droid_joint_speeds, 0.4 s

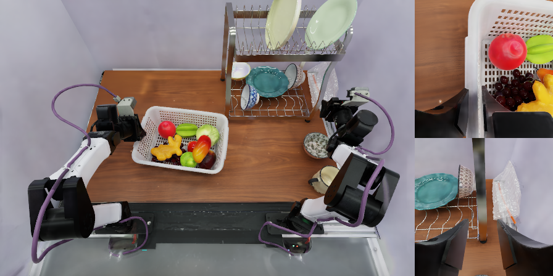R joints -31 83 36 44 -27 -2, 405 -455 208, 100 -6 -5, -6 -100 3, 43. L joints 4 75 41 -12 18 -1, 331 273 103, 68 -26 -68, -14 -96 23, 15. Camera -115 13 857, 49 0 -87, 0 -100 0

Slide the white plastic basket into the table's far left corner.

[0.00, 0.00, 0.00, 0.00, 0.00, 0.00, 0.49, 0.33, 0.41, 0.38, -0.06, 0.23, 0.26, 1.00]
